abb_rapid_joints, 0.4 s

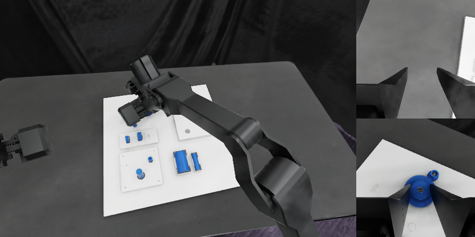R joints 29 143 121 -32 0 0, 545 49 35, 52 28 -81, 48 -88 0, 30. L joints 12 93 75 -47 0 0, 378 330 137, 42 9 -90, 21 -98 0, 50. Camera 171 22 537, 51 -12 -85, -18 -98 4
T_ROB_R: MoveAbsJ [29.0,143.1,121.2,-32.0,0.3,0.2], vmax, fine, tool0;
T_ROB_R: g_MoveTo 30.2;
T_ROB_L: MoveAbsJ [12.1,93.0,75.3,-47.1,0.0,0.1], vmax, fine, tool0;
T_ROB_L: g_MoveTo 49.6;

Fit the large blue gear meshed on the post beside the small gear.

T_ROB_R: MoveAbsJ [29.0,142.8,120.4,-31.3,0.5,0.2], vmax, fine, tool0;
T_ROB_R: g_MoveTo 43.9;
T_ROB_L: g_MoveTo 50.3;
